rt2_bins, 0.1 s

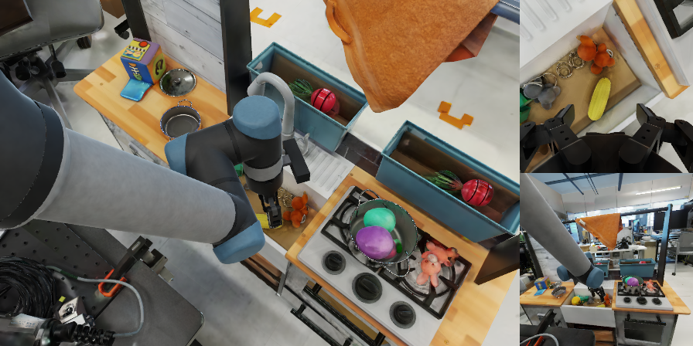R 606 -206 12, -6 -15 -99, -56 -81 16, 85. Camera 358 -390 772, 35 29 -89, 64 -77 0

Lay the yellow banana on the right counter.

0 129 130 125 121 130 120 117
